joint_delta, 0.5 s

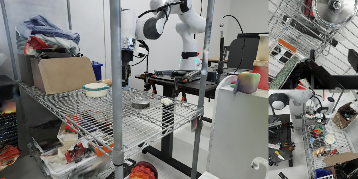R joints 11 56 -1 -72 3 133 57, 759 146 100, 7 4 -100, 74 66 8, 57. Camera 1252 810 293, -62 -74 -25, -77 64 0

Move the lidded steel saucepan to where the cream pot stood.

R519519486530517482586501
